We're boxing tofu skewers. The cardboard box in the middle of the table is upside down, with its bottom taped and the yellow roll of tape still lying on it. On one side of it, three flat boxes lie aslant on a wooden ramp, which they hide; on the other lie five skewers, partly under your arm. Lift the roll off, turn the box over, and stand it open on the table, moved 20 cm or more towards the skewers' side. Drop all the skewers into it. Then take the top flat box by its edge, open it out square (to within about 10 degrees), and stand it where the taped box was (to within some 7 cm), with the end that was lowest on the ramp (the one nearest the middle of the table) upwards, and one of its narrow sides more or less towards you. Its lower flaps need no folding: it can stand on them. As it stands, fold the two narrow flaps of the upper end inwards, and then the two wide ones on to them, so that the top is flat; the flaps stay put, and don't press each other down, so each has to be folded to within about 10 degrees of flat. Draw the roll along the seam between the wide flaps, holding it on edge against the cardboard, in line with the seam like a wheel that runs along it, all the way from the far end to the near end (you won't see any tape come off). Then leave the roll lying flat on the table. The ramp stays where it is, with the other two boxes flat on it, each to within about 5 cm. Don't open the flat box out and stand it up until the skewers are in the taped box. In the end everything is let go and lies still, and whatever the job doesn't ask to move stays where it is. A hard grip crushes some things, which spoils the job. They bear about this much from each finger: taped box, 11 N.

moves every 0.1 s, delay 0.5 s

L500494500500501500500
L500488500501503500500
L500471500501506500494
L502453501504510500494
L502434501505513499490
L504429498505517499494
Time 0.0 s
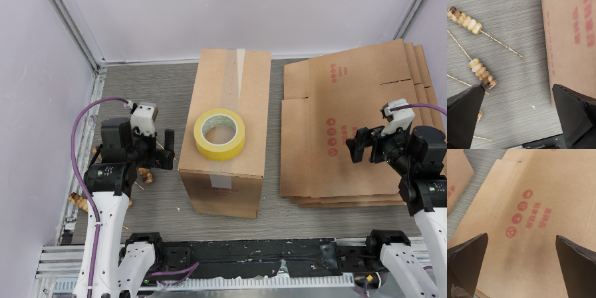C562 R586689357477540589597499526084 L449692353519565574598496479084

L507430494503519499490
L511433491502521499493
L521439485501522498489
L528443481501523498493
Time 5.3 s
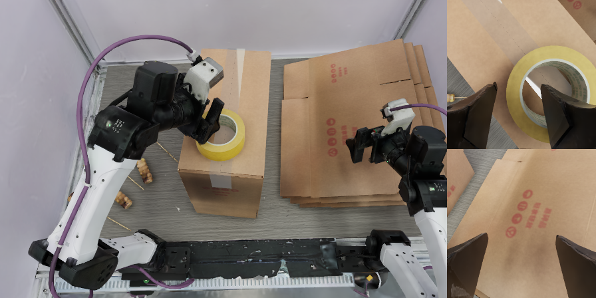C562 R586689357477540589597499526084 L488655353558557558571500429054

L502503503
L502501502
L501500501501500499460
L500500501500500499460
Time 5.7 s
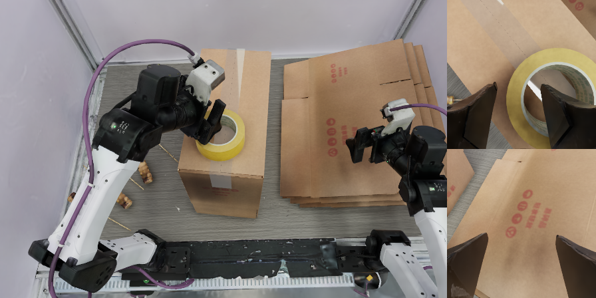C562 R586689357477540589597499526084 L489657354558557559571500430054

L500500500500500500460
L500501501500500500473
L500501500500500500472
L499501501500500500472
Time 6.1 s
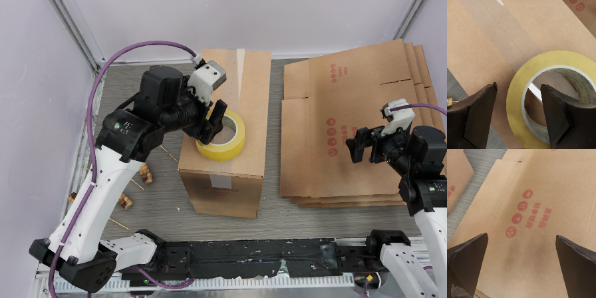C562 R586689357477540589597499526084 L489659355558556559571500430049

hold
hold
hold
hold
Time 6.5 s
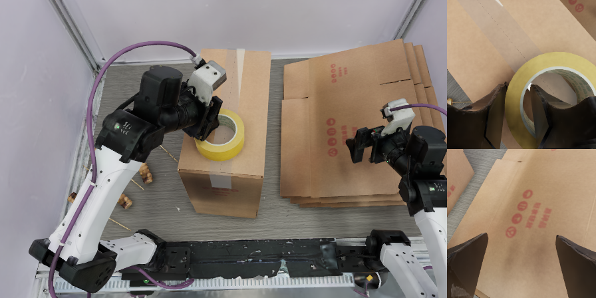C562 R586689357477540589597499526084 L490658355558556559571500430028

R498500500501498498500 L500496500
R495501501502496497500 L499491500
R489501501504490493500 L494481500
R484503502507485490500 L489470499
R478501503510481487500 L476465497503500497490
R474499504512478486500 L467461494506500494490
R478495505511482489500 L474467491507502494490
R480493505512483491500 L473471486509504493490
R482493505512484492500 L474472484511506491490
R480494504512483491500 L467475483512506490474
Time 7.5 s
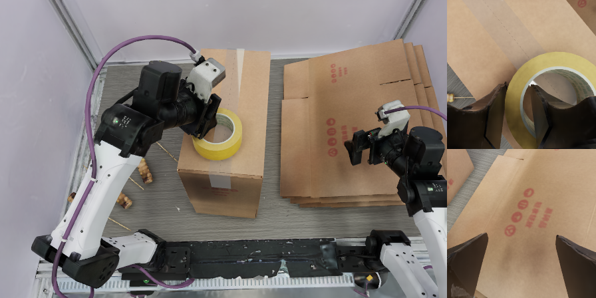C562 R585692357474541587595493532084 L487657355556559558572500431028

R482494504510486493500 L477480486510506492474
R481493504510486494500 L482485486509509493474
R482494503511486494500 L483488487509511492490
R480496503511484493500 L474491486509509491490
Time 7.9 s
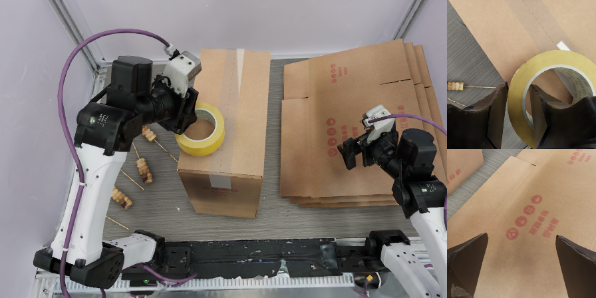C562 R580692357466539586588482544084 L477655356553559561576499435026

R482496502510487494500 L481489487509508493490
R480495503511485493500 L489493484509512493490
R478495503513483492500 L492499482509515492490
R479496503512484493500 L491501483507513491490
